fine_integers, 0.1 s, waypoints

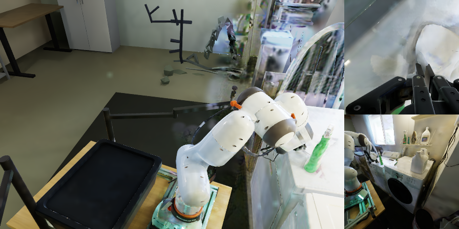R 579 -441 29, 38 -46 -80, 78 -31 55, 8. Camera -572 -165 948, 74 32 -59, 39 -92 0
57940,-44065,2918,21298,13170,1193,849

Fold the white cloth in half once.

57914,-44008,3310,21310,13150,1186,7
